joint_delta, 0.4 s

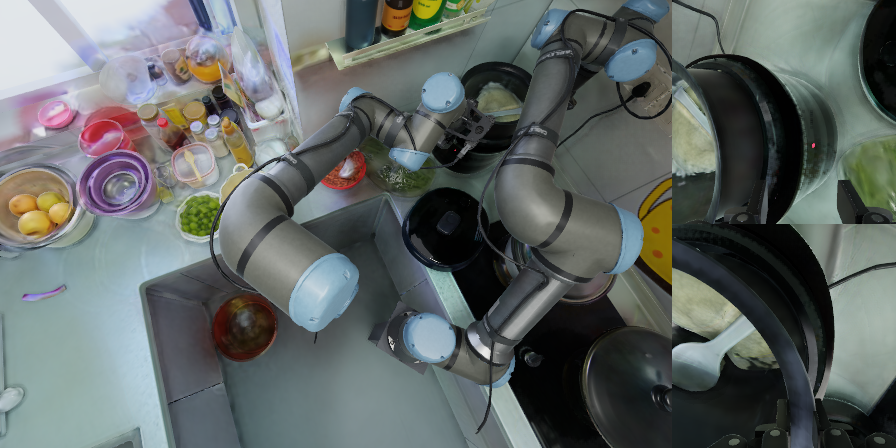R joints -81 -126 -45 -107 100 20, 704 -193 290, -15 14 -98, -23 -97 -10, 16. L joints -97 -83 -113 -42 79 94, 522 -36 301, 47 -26 -84, -83 18 -52, 49. Camera -116 -6 1060, 29 17 -94, 50 -87 0

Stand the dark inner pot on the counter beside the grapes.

R498499508493501498484 L463402631451557405501
